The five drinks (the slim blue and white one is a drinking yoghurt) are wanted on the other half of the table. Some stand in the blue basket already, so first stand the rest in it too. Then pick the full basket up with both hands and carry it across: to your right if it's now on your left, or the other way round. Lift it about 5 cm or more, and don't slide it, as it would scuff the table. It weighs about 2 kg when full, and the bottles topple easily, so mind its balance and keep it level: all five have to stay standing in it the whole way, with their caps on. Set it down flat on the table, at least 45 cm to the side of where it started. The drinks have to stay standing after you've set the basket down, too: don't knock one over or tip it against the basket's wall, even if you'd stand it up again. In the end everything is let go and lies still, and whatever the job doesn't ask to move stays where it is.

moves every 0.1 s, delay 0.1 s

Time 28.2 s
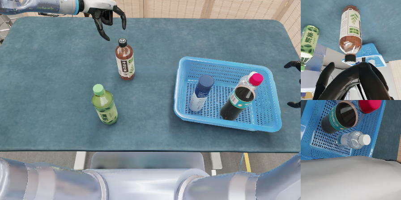C559 R600612330470583548485446583096e616546252 L471614384554571454564501577068e420534314

hold
hold
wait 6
L506508495500499499500
L512515490
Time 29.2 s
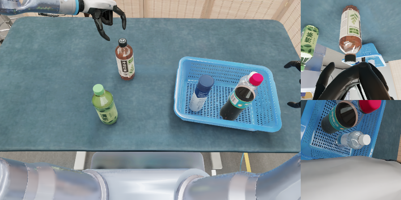C559 R600612330470583548485446583096e616546252 L471614384554571455564500577068e420534314

L513515489
L511511492
L508509493
L507508494
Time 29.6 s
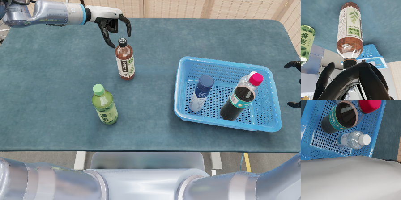C559 R600612330470583548485446583096e616546252 L475619380554571455564500577068e419535314

L504505497499500500460
L502502499499500500460
L500501500500500500462
L501500500501500500476
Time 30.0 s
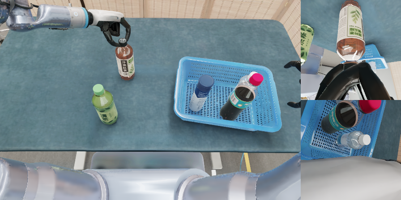C559 R600612330470583548485446583096e616546252 L476621379555570455563500577029e418536314

L501500499500500500477
L500500500499500500477
hold
L501496499
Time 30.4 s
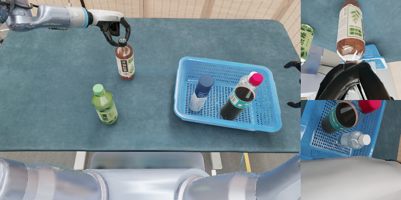C559 R600612330470583548485446583096e616546252 L476621379555570455563500578029e418535314

L501492499
L501483501
L502476502
L502483502
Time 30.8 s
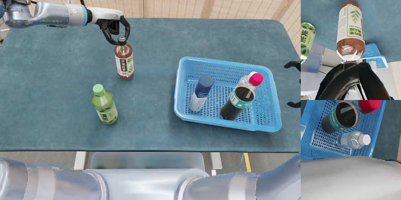C559 R600612330470583548485446583096e616546252 L476618379554571454563501577029e418533313

L502493501
L502497500
L502497501
L502497501
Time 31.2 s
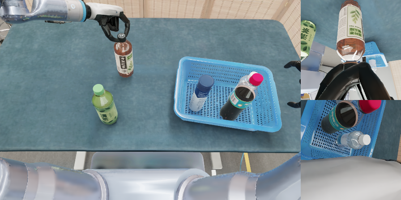C559 R600612330470583548485446583096e616546252 L476615379554571455563501577029e419531313

L502496501
L502497501
L502497501
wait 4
L509493499
L517486499
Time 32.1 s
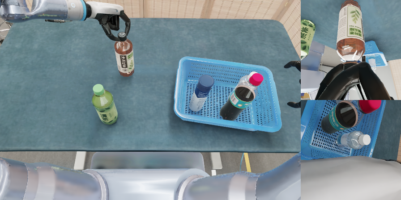C559 R600612330470583548485446583096e616546252 L477614379555570455563501577029e419529313

L529476499
L535471499
L539468498
L539469498
